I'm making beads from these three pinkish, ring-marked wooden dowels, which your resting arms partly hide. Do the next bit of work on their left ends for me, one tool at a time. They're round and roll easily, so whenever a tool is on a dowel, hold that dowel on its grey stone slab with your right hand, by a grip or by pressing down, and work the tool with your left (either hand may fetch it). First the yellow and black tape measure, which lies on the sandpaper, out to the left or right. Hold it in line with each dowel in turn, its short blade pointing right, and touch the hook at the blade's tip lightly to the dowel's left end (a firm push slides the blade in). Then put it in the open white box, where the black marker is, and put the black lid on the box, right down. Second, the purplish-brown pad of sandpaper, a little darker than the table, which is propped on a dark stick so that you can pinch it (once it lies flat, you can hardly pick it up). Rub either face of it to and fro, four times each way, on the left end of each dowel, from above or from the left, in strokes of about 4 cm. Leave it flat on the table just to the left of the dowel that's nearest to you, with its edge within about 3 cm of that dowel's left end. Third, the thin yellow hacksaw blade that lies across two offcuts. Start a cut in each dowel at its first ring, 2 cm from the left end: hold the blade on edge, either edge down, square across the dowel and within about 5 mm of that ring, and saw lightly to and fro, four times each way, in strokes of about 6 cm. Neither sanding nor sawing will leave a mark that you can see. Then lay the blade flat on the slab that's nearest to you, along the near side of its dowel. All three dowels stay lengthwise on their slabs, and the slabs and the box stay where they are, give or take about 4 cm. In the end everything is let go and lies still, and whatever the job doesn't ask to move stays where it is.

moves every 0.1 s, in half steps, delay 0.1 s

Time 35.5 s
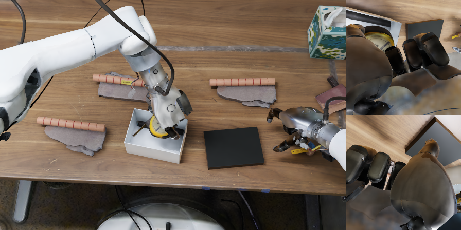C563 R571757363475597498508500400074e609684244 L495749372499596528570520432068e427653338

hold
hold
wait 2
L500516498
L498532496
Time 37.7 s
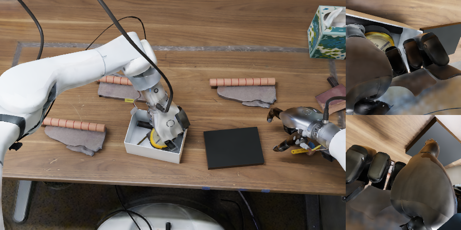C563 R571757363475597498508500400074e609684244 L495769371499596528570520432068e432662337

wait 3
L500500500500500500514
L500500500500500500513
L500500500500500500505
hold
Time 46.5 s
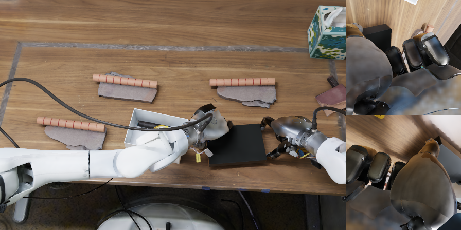C563 R568765362476597497507499400075e606690244 L528763368503597524568480570074e409698316

R460406504502502502500 L481400511502506494500
R432422504502506500500 L453418517502512494500
R404456499500510500500 L427454522502514496500
R394480502500512500500 L419476524502516494500
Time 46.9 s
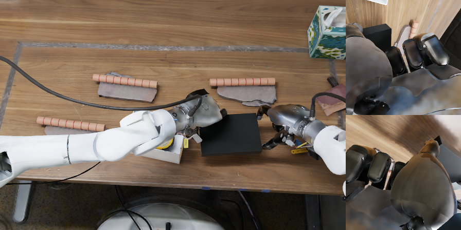C563 R559751363476597498501499400075e607688244 L518749370507597524572479566074e398690317

R382494496498512500500 L409492523500516496500
R380494498498512500500 L409494525500516496500
R378494499498512502500 L409496527500516496500
R378494497498510502500 L407498527498516498500
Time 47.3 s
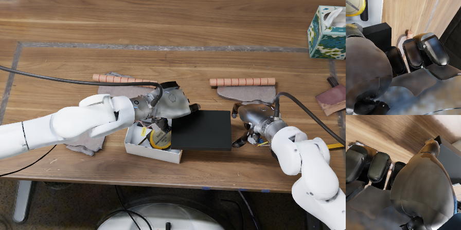C563 R538751364478598499489497401075e602696252 L499749375512597521579478557074e383681311

R378496497498510500500 L407498523498514498500
R378496497498512500500 L407498525498514496500e469474476
R392498496498508502500 L425500520498512496500e481484483
R410500495498506502500 L441500517498510498500
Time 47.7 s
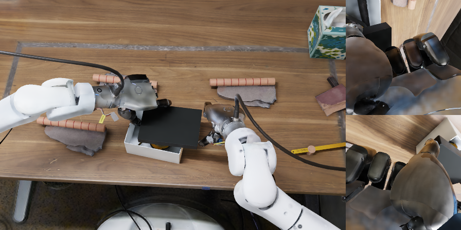C563 R517750363479598501479496402075e591707266 L480750380514597518584478549074e376675307

R444508499 L466504504498508496500
R460510500498502500500 L480504503500506496500
R480508497
R490504499 L508496496
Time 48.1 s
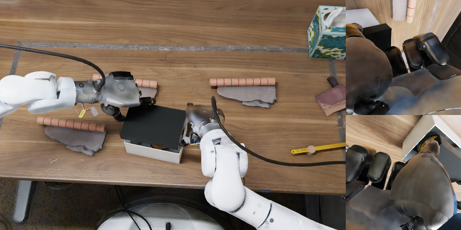C563 R509752363479598501476495403075e584712272 L473752381515597517586479546074e375673306

R496500500 L512492495
R496500500 L512492495
R496500500 L512492495
R496500500 L512492495
R496498500 L512492495
R496498500 L512492495
R496498500 L512490495
R496498500 L512490495
R496498500 L512492495
R496498500 L512492495
R496498500 L512492495
R502506500504496502500 L518496493502498496500
R508512502506494502500 L522502491506496496500
R506514496 L519506487
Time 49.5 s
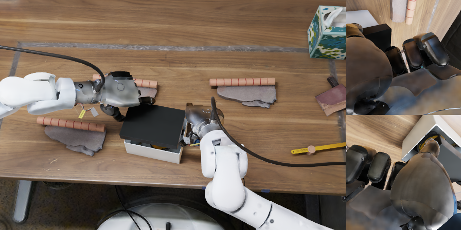C563 R510753364479598503478498403075e585712271 L474753381515597520585477547074e375674306

R498512496 L515504489
R494506494 L511500489
R493504488 L511496483
R491500484502498500500 L509494479502502498500
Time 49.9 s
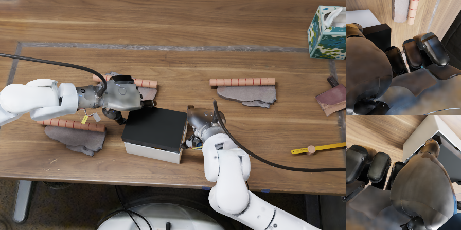C563 R511755363479598503478498402075e586712268 L474754380515597520585477548074e374674304

R491500484506498500500 L509492479506502496500
R497502486508498500500 L515494481508502496500
R501504488508500500500 L519494483508502496500
R506506492 L523494487506502496500
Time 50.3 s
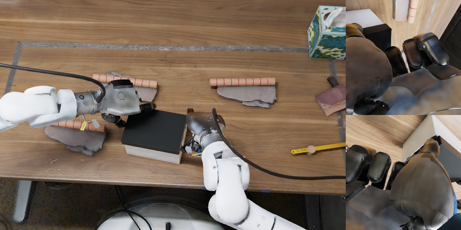C563 R511755361480598508478504402075e587712265 L474754378515596525585474546074e372674302

R508506496 L526496491
R506508498498498504500 L522500491500502500500
R500512498498498506500 L518504491498502502500
R498516498500498506500 L516504493498502504500
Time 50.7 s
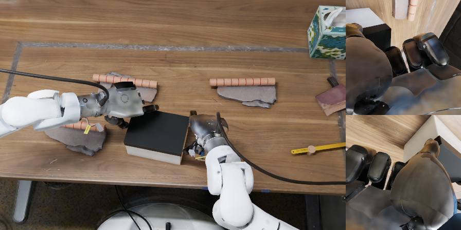C563 R512757361478597508478503402075e588712261 L475755378514596526585475547074e373675302

R498520500500498506500 L516504493500504504500
R498518500 L516506493
R498514500 L514508495
R496508498 L514502495
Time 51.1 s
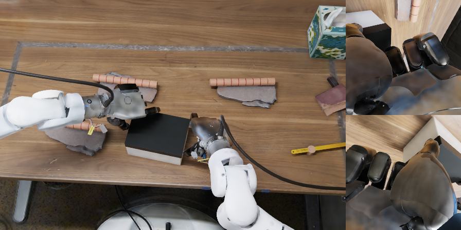C563 R513760361475597508478503402075e588712258 L476757378511596526586478546074e374676303

R496504498 L512498493
R494502498 L512496493
R494500498 L512496493
R494500498 L512496493
R494502498 L512496493
R494502498 L512496493
R494500498 L512496493
R496500498 L512496493
R496500498 L512496493
R494500498 L512496493
R494500498 L512496493
R494500498 L512496493
R510500493 L496496498
R526500491 L480496501
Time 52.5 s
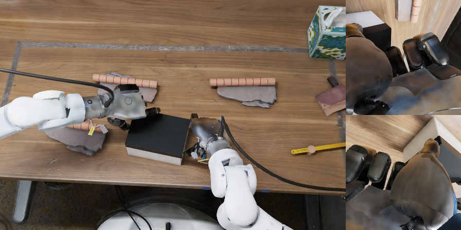C563 R513760361475596508479503402075e589711257 L476757377512596526586477545074e373675303

R542482498 L468476508
R559464509502502496500 L457458514
R594466535505496482500 L429454524499496510500
R619486546504488472500 L405464525495494518500
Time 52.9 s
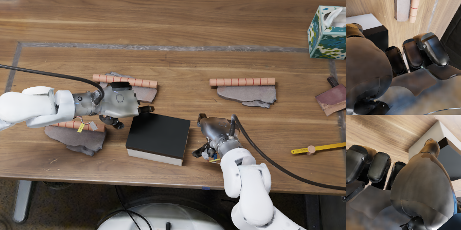C563 R522757360478597506483503401075e596704255 L469752377512597523587479545074e371671301

R637494555504486468500 L389472530493492522500
R637496557504486468500 L385476530493494522500
R637500557504488470500 L399482527495494518500
R637502557504488470500 L413484527497494516500
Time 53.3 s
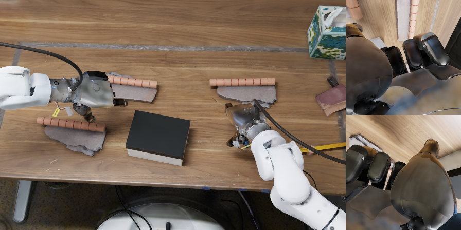C563 R546757369498600507497507400075e606690257 L449747380498599517588494548074e368665300

R639502557504488470500 L437490519497496512500
R637502555502488470500 L451492517498496508500
R637502555502490470500 L469496514500496504500e498504494
R637502555504488470500e503488512 L483496511e498508494
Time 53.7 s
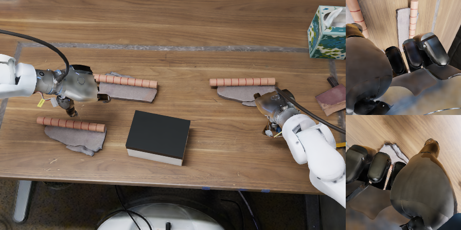C563 R571758379518598510510508401075e610681260 L441746382492599515587500549074e368663300

R635506551502488470500e499500514 L488500507
R637504551502490472500 L490500505
R639500555504488472500 L490502505
R639504551502488470500 L490502505
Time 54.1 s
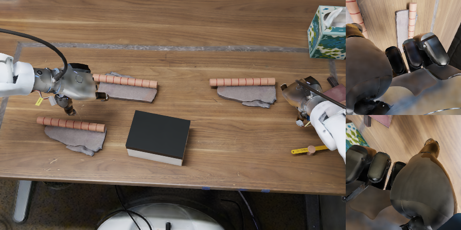C563 R595760389536592515524507403075e610680264 L441746382492599515587499549074e368664300

R637506547502488470500e490512537 L490502505
R633504547502488472500e486516541 L494500504
R618504540503492476500 L496500502
R604500536503494480500
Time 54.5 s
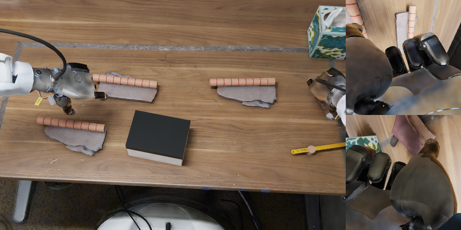C563 R619762398552583521535502406075e608682271 L440746383492599515587500550074e368664299

R567510522501498488500
R545516512500502494500
R524508505
R518498503
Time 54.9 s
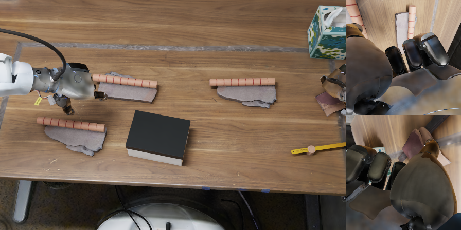C563 R627766401556580522537500407075e606683276 L440746383492599515587500550074e368664299

R514492503
R512494501
R512494501
R512496501
R510496501
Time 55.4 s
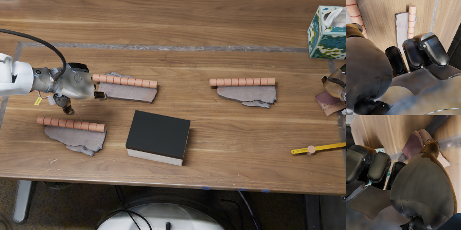C563 R628765401556580522537499407075e606683277 L440746383492599515587500550074e368664299

R506496502
R504496502
R502496502
hold
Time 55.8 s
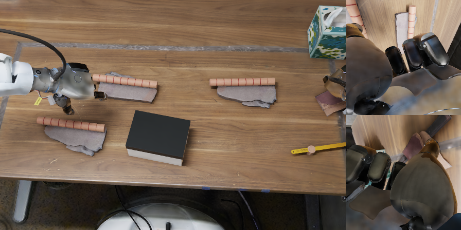C563 R628765401556580522537500407075e606683277 L440746383492599515587500550074e368664299

hold
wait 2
R502522500500494500512
R504544500500490500512
R502554494498494500505
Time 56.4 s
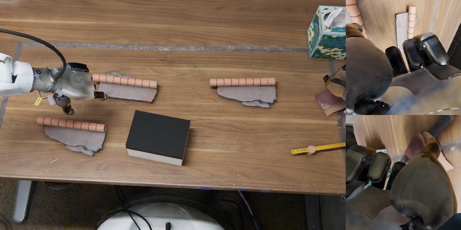C563 R629768402556579525540501408085e605684278 L440746383492599515587500550074e368664299

R500544492
R498526498
R498516500
R498510500
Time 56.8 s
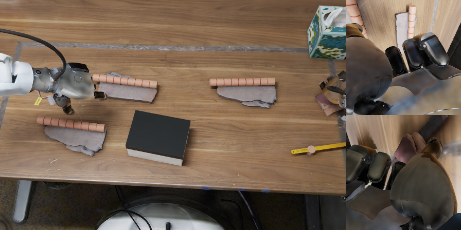C563 R629774401556579525541500409086e604686279 L440746383492599515587500550074e368664299

R498506498
R498504498
R498504498
R496504498
R498504498
R498504498
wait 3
R498500500500500500475
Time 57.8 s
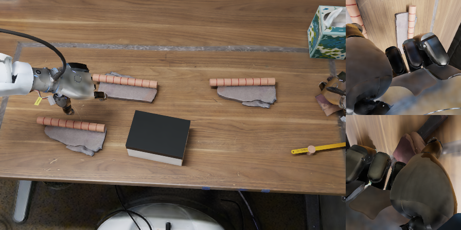C563 R629774401556579525541500409086e604686280 L440746383492599515587500550074e368664299

R500500500500500500475
R500500500500500500494
R500500500500500500494
R500500500500500500494
R500500500500500500504
hold
R498468500
R496436500
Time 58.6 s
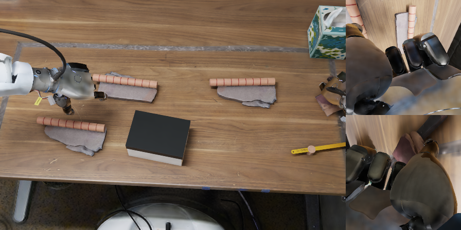C563 R629773400556580524541499409073e605685278 L440746383492599515587500550074e368664299

R450426499500486500500
R398438494498472502500
R365464487496462504500
R365474487494458502500
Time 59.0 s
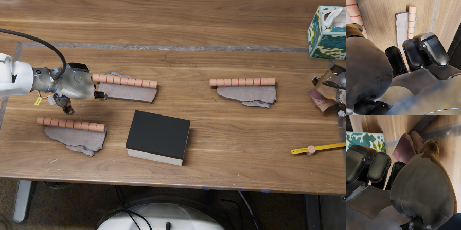C563 R613761399550581531554499416073e608680275 L440746383492599515587500550074e368664299

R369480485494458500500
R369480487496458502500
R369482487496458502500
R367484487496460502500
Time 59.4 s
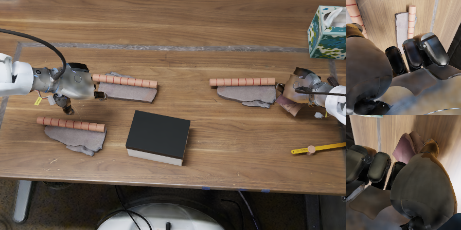C563 R586758396538583541577496436073e608679276 L440746383492599515587500550074e368664299

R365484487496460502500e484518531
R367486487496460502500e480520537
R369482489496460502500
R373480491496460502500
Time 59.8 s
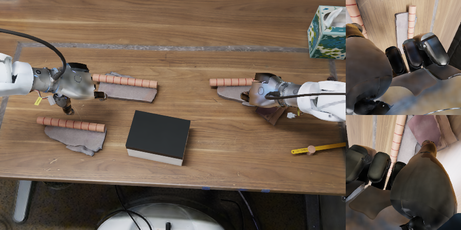C563 R559756393524585547592496461062e605681282 L440746383492599515587500550074e368664299

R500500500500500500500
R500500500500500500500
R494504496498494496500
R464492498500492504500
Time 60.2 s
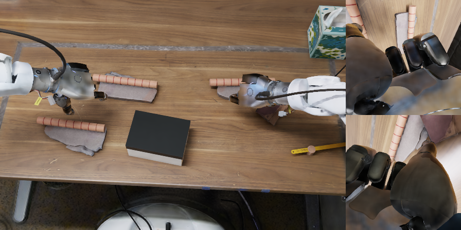C563 R551756391519586548595496468062e604682285 L440746383492599515587500550074e368664299

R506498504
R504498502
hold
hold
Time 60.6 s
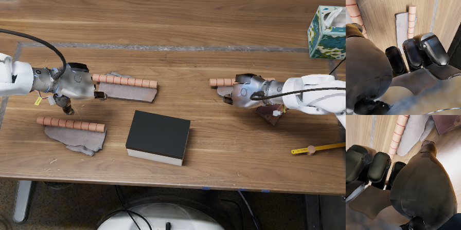C563 R552756392520585548595496468062e603682285 L440746383492599515587500550074e368664299

R522504505502506506522
R543510510505512510522
R571520514507520514509
R583522516511524519500
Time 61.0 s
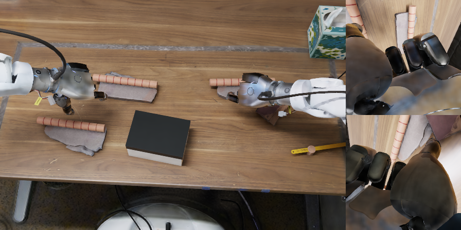C563 R559757394518585550592504461081e605682282 L440746383492599515587500550074e368664299

R593526515511526519500
R593530515509526520500
R573524512507522516500
R559518509505518510500
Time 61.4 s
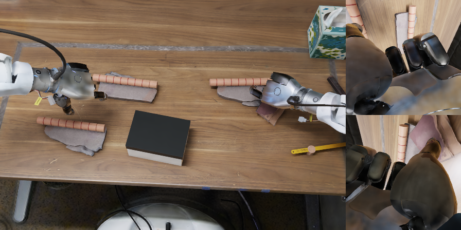C563 R576761397515583554583519447081e606683276 L440746383492599515587500550074e368664299

R536510506504510508500
R528508506504508506500
R516506503
R506504500
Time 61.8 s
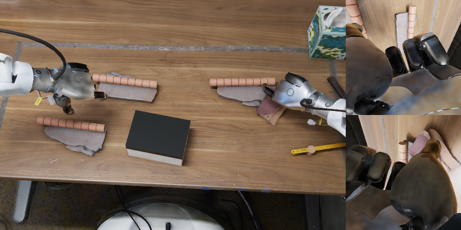C563 R581763398515582555579524443081e606685275 L440746383492599515587500550074e368664299

hold
hold
R500522502
R500546502
R502548498
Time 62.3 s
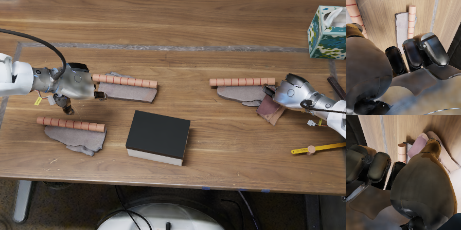C563 R581767399515582556579525443081e605686275 L440746383492599515587500550074e368664299

R504534500
R504516504
R502512502
R502510500
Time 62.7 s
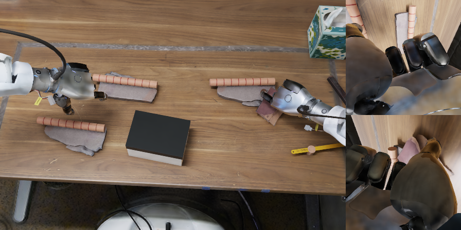C563 R581772399515582555578524443081e603689276 L440746383492599515587500550074e368664299

R500508500
R500506500
R500506500
hold
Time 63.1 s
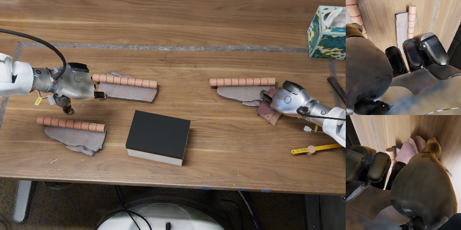C563 R581773399515582555578524443081e603690277 L440746383492599515587500550074e368664299

hold
hold
hold
R500502502
R500506502
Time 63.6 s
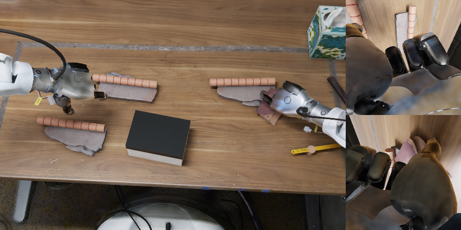C563 R581773399515582555578524443081e603690277 L440746383492599515587500550074e368664299

R500506500
R500506500
R500506498
R500504498
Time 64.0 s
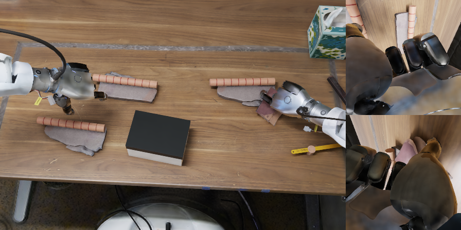C563 R581773399515582556578525443082e602690277 L440746383492599515587500550074e368664299

R500504496
R500506496
R500506498
R500504498
R500504498
R500504498
R500504498
R500504498
R500504498
R500504498
R500504498
R500504498498500500479
R500504498498500500479
R500502498500500500493
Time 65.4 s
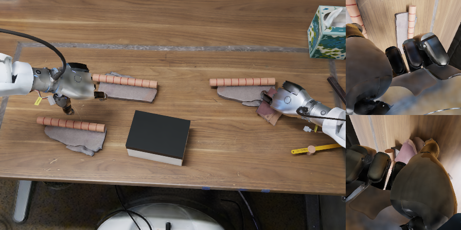C563 R582774399515582555578524443074e602690277 L440746383492599515587500550074e368664299

R500502498500500500493
R500502498500500500493
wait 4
R500496498
R500490498
